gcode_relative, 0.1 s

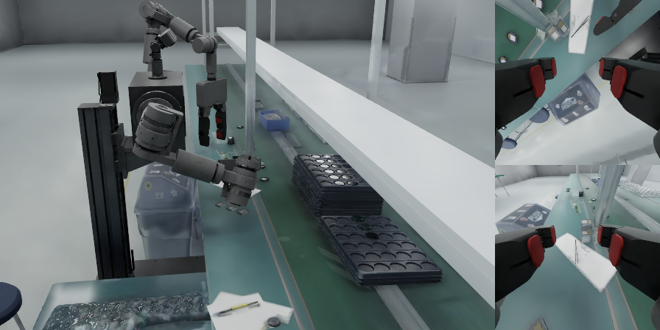R 313 287 99, 2 90 -43, 100 -3 0, 106. L 223 402 216, -1 0 -100, -70 -71 1, 106. Camera 94 -1768 879, 13 93 -34, 99 -13 0

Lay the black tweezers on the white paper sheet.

T1 G91 G1 X0.7 Y-17.6 Z15.0 A-0.1 B-0.1 C0.1 S106.0
T2 G91 G1 X0.0 Y0.0 Z0.0 A0.0 B0.0 C0.0 S105.8
